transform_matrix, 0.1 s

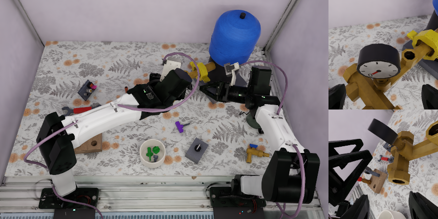R 321 -172 251, 37 89 -27, 48 -43 -77, 38. L 351 -49 266, 84 -16 -51, -19 -98 -2, 75. Camera -161 4 956, 49 -4 -87, -1 -100 4
right matrix: 0.796 0.477 0.372 0.321 -0.156 -0.432 0.888 -0.172 0.584 -0.765 -0.270 0.251; gripper: 0.038
left matrix: 0.502 -0.195 0.843 0.351 -0.115 -0.981 -0.158 -0.049 0.858 -0.017 -0.514 0.266; gripper: 0.075

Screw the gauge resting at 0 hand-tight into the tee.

right matrix: 0.797 0.477 0.371 0.321 -0.156 -0.432 0.889 -0.172 0.584 -0.766 -0.270 0.251
left matrix: 0.506 -0.218 0.834 0.361 -0.073 -0.975 -0.211 -0.047 0.859 0.045 -0.509 0.265; gripper: 0.076
